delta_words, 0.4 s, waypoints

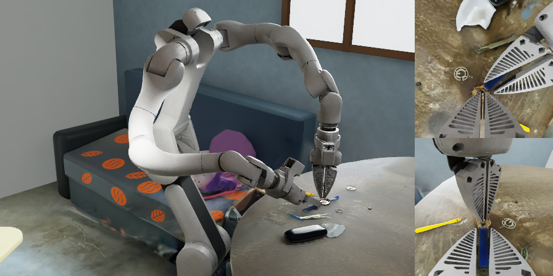R 367 803 1654, 70 54 47, 56 0 -83, 25. L 397 784 1679, 0 100 2, -99 0 14, 5. Camera 819, 0 33 95, 100 0 0

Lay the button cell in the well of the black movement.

R right 0 tipaway 0 open 1 L right 3 down 5 away 1 tipaway 0 close 3
